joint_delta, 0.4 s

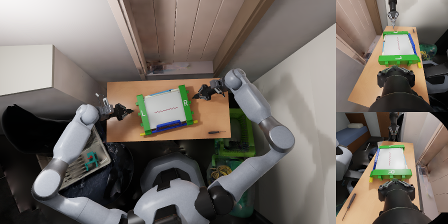R joints -139 -25 90 77 51 3 -72, 486 -295 83, 4 65 -76, 100 -7 0, 1. L joints 133 51 -79 -82 -66 2 49, 521 59 85, -4 -64 -77, -100 8 -1, 1. Camera 284 -81 1363, 13 -4 -99, -31 -95 0

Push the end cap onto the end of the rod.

R465460500473513507529499 L546533479529502502480499
